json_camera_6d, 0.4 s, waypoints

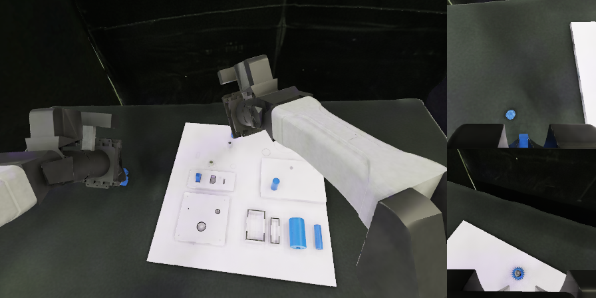R 47 -50 605, -22 -12 97, 94 -30 17, 32. L -247 70 550, 11 -2 99, 99 8 -11, 9. Camera 533, -4 -56 -82
{"right": {"position": [0.047, -0.050, 0.605], "rotation": [-0.274, -0.944, -0.182, 0.937, -0.305, 0.171], "gripper": 0.032}, "left": {"position": [-0.247, 0.070, 0.550], "rotation": [0.081, -0.996, -0.034, 0.991, 0.084, -0.108], "gripper": 0.009}}

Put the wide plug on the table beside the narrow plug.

{"right": {"position": [0.042, -0.048, 0.603], "rotation": [-0.296, -0.940, -0.171, 0.931, -0.324, 0.170], "gripper": 0.032}, "left": {"position": [-0.251, 0.079, 0.551], "rotation": [0.083, -0.996, -0.015, 0.992, 0.084, -0.098], "gripper": 0.000}}
